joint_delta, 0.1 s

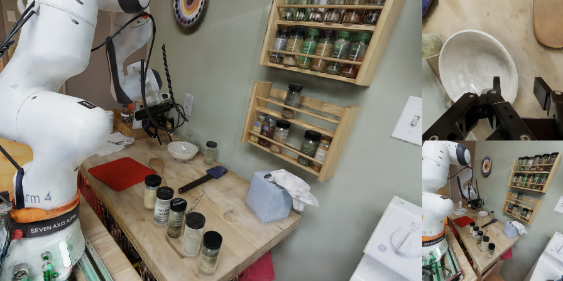R joints 35 18 1 -124 -44 141 20, 507 285 83, 34 -29 -90, -70 56 -44, 44. Camera -99 -521 510, 70 62 -36, 70 -69 17

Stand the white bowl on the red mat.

R502551483528470534518501
